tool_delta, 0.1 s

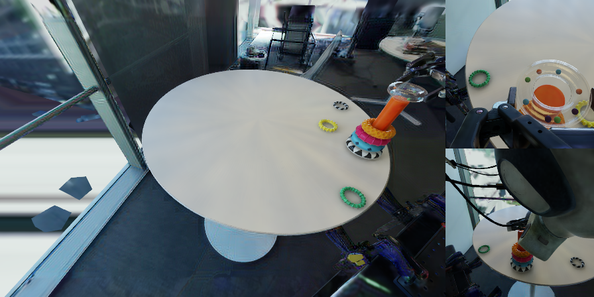R 492 245 445, -81 56 -16, -18 2 98, 82. Camera 462, 0 72 69, 100 0 0

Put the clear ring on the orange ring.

R501498502498499498478
